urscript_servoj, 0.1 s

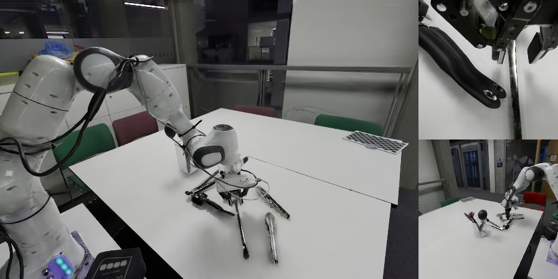R joints -12 36 -11 -115 10 158 -73, 570 -260 38, 9 -10 -99, 69 -71 14, 35. Camera 28 -649 635, 66 63 -42, 67 -74 -6
servoj([-0.2170, 0.6368, -0.1863, -2.0140, 0.1698, 2.7579, -1.2750])
rq_move(153)

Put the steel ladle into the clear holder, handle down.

servoj([-0.2275, 0.6718, -0.1753, -1.9944, 0.1751, 2.7767, -1.2820])
